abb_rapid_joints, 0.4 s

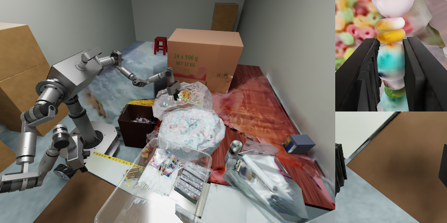R joints 158 -21 -64 -112 87 141 6, 259 -484 207, -5 5 -100, 62 -78 -7, 72. L joints -31 88 -121 -55 34 104 30, 617 379 127, 26 -3 -97, -41 -91 -8, 16. Camera 814 -802 968, -18 74 -65, 97 24 1
T_ROB_R: MoveAbsJ [158.4,-21.1,-64.1,-111.7,86.8,141.4,6.5], vmax, fine, tool0;
T_ROB_R: g_MoveTo 71.8;
T_ROB_L: MoveAbsJ [-31.3,88.0,-121.2,-54.8,33.6,104.2,30.1], vmax, fine, tool0;
T_ROB_L: g_MoveTo 15.7;

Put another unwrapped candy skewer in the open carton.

T_ROB_L: MoveAbsJ [-41.2,87.2,-118.9,-49.5,35.1,114.8,29.1], vmax, fine, tool0;
T_ROB_L: g_MoveTo 0.0;
